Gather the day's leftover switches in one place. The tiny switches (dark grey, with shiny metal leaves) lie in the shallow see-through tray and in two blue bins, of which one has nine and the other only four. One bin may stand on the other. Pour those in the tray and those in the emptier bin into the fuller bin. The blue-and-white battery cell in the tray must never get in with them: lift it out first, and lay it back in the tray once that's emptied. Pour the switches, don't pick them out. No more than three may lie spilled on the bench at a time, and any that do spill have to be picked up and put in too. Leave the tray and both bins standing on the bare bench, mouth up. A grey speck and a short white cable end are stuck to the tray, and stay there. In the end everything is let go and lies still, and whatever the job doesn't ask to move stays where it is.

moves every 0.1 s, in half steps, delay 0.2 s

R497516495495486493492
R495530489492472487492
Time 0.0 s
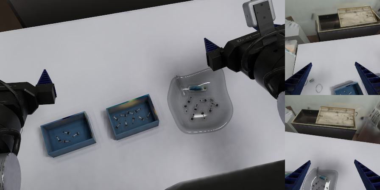C572 R545660337468560573592501539102e582652240 L441659316496559581600500505104e450654209

R501536490490468483488e577478529
R501536492490468483491e578474533
R499536492492468483487
R495536489490468483491
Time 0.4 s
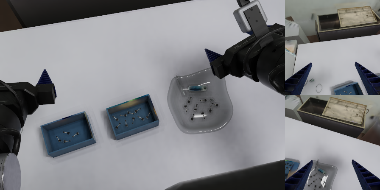C572 R545666335461568562582495557089e590650243 L441659316496559581600500505104e450654209

R495536489490468483488
R495536489490468483492
R497538490490468483488
R495536489490468484491
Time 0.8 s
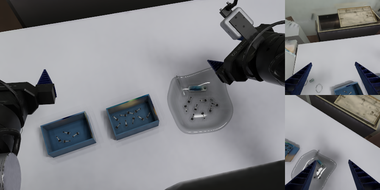C572 R544674333457577547565490576073e597645250 L441659316496559581600500505104e450654209

R495538489490468484487e521472539
R497538490490468483491e521470541
R499536490490468483488
R496536487488466482491
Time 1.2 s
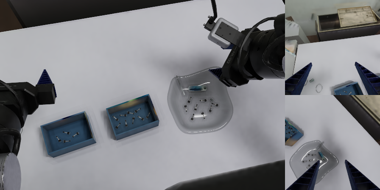C572 R543681330457585531543489590057e600641257 L441659316496559581600500505104e450654209

R495536489490466483488
R495536489490468483491
R498534488490472484488
R499528492492476487491e499474534
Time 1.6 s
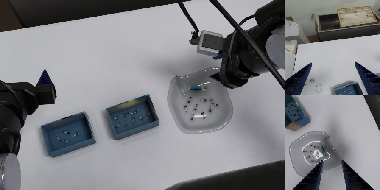C572 R542689328463592514518492598041e599636265 L441659316496559581600500505104e450654209

R501522494493480489495e504472531
R502512498497488494500
R498510498497492495492
R498512498497490495492
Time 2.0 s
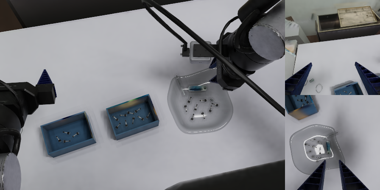C572 R542693326468595504503497600032e598632271 L441659316496559581600500505104e450654209

R497512495497488495500e503480519
R497512494497488494500e505478521
R502512498499490492500
R499512496497490495500
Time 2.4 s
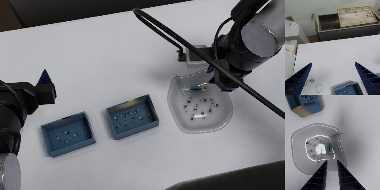C572 R542696325473596500494499600025e597630274 L441659316496559581600500505104e450654209

R498506498498494498500
Re503492506
Re503492505
hold
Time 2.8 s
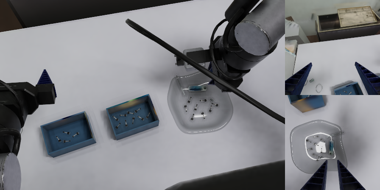C572 R542697325474597497491500600025e597629276 L441659316496559581600500505104e450654209

hold
hold
R492524499500502500500
R482550496500506500500
R483558490
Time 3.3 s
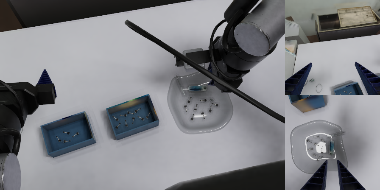C572 R541699326474597499491499600025e596629276 L441659316496559581600500505104e450654209

R489552492
R492538497
R495528495
R498518498e503492506
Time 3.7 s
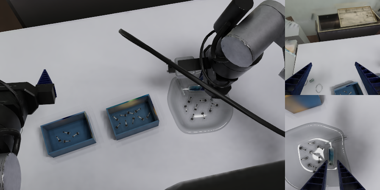C572 R538709324474597499494500600025e593631275 L441659316496559581600500505104e450654209

R498512498e507488509
R504504501500498498476
R502502498500500500476
R502500500500500500490
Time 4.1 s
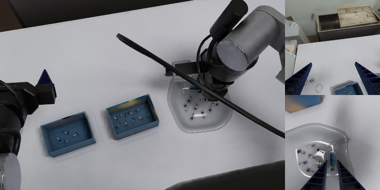C572 R537711324474597498493500600011e593631276 L441659316496559581600500505104e450654209

R500500500500500500490
R502500500500500500490
R502470500
R500440500
R497438510502504500490
R496452512502510500490
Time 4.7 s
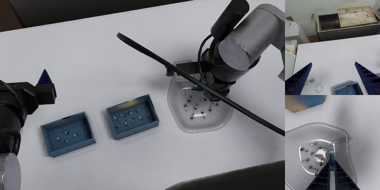C572 R538704324474597498494500600011e594629277 L441659316496559581600500505104e450654209

R497474520500522500490
R496490532500530502490
R497498534500534500490
R497498534500534500490
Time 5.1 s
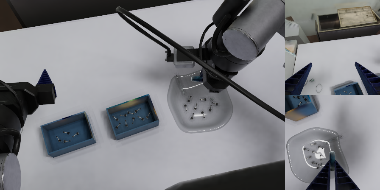C572 R537700328475597503512500599011e594628278 L441659316496559581600500505104e450654209

R496498532502534502490
R497498534502536500490
R496500532500534500490
R496498532500534502490
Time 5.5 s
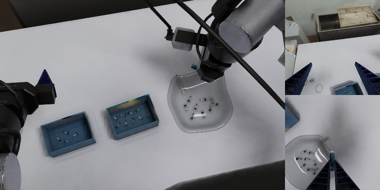C572 R537700335477597510537500593011e590628280 L441659316496559581600500505104e450654209

R497502534500534500490
R495506534500534500490
R494508529500532502490
R499510524500526500490
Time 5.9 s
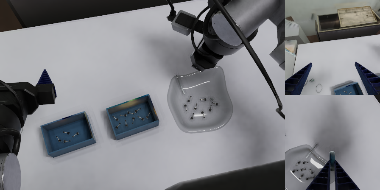C572 R536700341479597515557500582011e586628281 L441659316496559581600500505104e450654209

R499510520500520500490
R496504512502512500490
R499504510502510500490
R496504512500510502490
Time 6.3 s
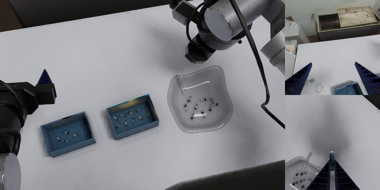C572 R536702345482597518569499572011e582628282 L441659316496559581600500505104e450654209

R498506512500512502490
R498504514500512500490
R497506510500512500490
R496504512500512500490
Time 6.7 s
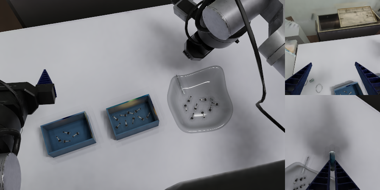C572 R536704347483597519575500566011e580628283 L441659316496559581600500505104e450654209

R499502506
R497498504
hold
hold
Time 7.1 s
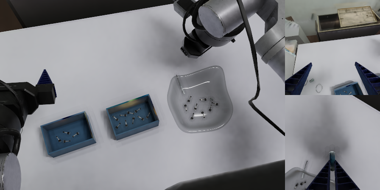C572 R536704348484597520578500563011e579628283 L441659316496559581600500505104e450654209

R500510500
R500520500
R500524498
R500516498
R500512498
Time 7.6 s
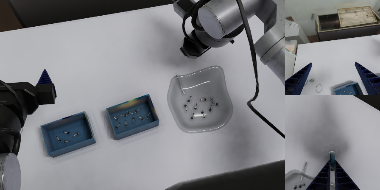C572 R536707349484597520578500562011e578628283 L441659316496559581600500505104e450654209

R500514500
R500514498
R500510498
R498510500
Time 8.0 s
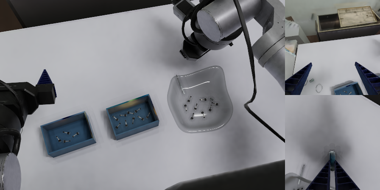C572 R536710349484597520578500562011e577628283 L441659316496559581600500505104e450654209

R500512498
R500508498
R500504500
R500504498500498500514
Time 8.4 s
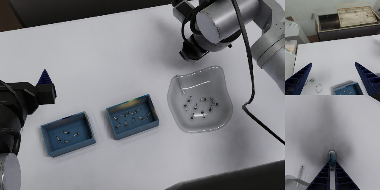C572 R536711349484597520578500562011e576629282 L441659316496559581600500505104e450654209

R500502498500498500514
R498502500500500500510
hold
hold
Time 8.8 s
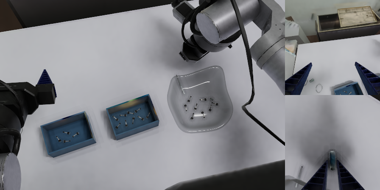C572 R536712348484597520578500563023e577629282 L441659316496559581600500505104e450654209

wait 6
R505466493501504504500
R510434485501506510500
R522442475503512521500
R528466461502518527500
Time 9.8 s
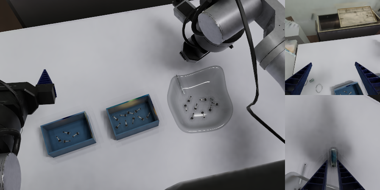C572 R537705347481596520579503561023e582630279 L441659316496559581600500505104e450654209

R537482451500520528500
R535480452502520531500
R537486455504520531500
R537492455504522531500
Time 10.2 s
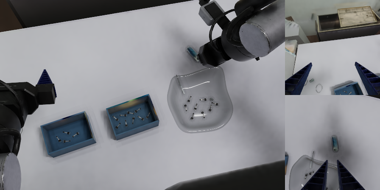C572 R543699337462589527585522548023e599636265 L441659316496559581600500505104e450654209

R539494453502522531500
R539496451502522529500
R541498453502522529500
R539500453502522531500
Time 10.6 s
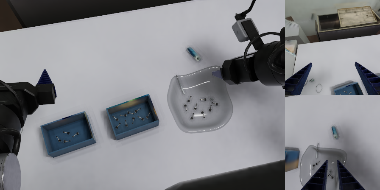C572 R550698327448578535584541535023e609639245 L441659316496559581600500505104e450654209

R538504457502520527500e503510406
R531508462501516522500e494510423
R526506473500514518500
R518504486499510508500
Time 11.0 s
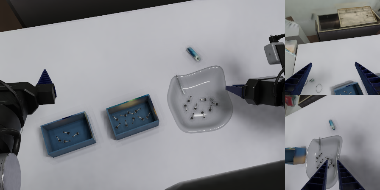C572 R555698319439566543579557525023e611641229 L441659316496559581600500505104e450654209

R514504488501508506500
R512502487503506510500
R516508484499506510500
R516506490499506506500
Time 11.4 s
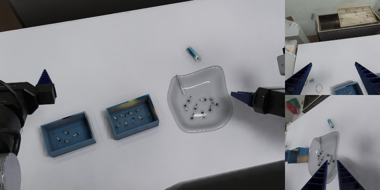C572 R557699316437562546576561522023e610641223 L441659316496559581600500505104e450654209

R512504489501506506500
R509504491501506506500
R512506489499506506500
R511504491499504506500
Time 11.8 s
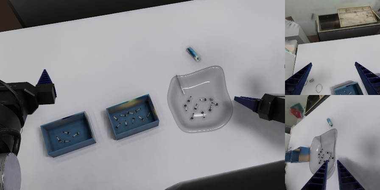C572 R559700314435559549574565519023e609641219 L441659316496559581600500505104e450654209

R509504493
R506502499
hold
hold
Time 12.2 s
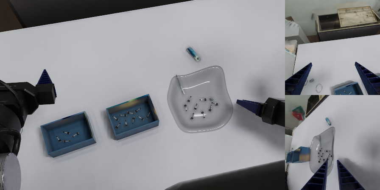C572 R560700313435557550572567517023e608642218 L441659316496559581600500505104e450654209

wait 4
R486514502
R473528506500502500500
R465530507
R469526506
R477520505
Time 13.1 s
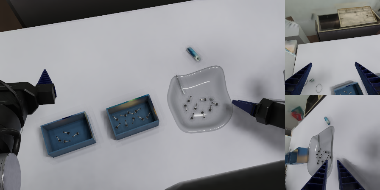C572 R556705314435557551572567517023e606644219 L441659316496559581600500505104e450654209

R483516504
R490508503
R492504501
R496502501502500500477
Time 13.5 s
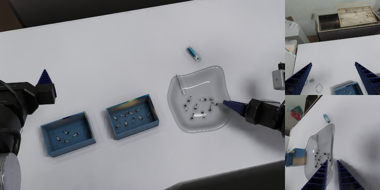C572 R553708314435557551572567517023e604645220 L441659316496559581600500505104e450654209

R498502500502500500477
R498502500500500500490
hold
hold
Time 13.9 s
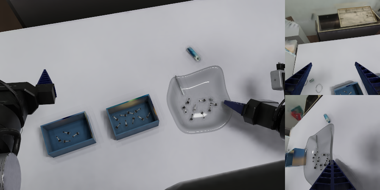C572 R553708315435557551572567517002e603645220 L441659316496559581600500505104e450654209

hold
R493476495498496500499
R484452488496494501499
R459434472494482503499
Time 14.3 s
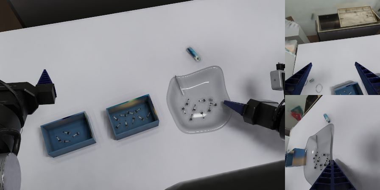C572 R552707314435557550572567516002e604645220 L441659316496559581600500505104e450654209

R441432458490474503499
R437444459492474503499
R441460462492476503499
R447470462492478503499
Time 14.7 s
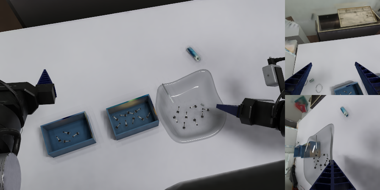C572 R541694306427559534567571523002e608643223 L441659316496559581600500505104e450654209

R444478464491476505499
R441488460489474505499
R444492464490478503499e481512534
R447494462490478503499e475514533
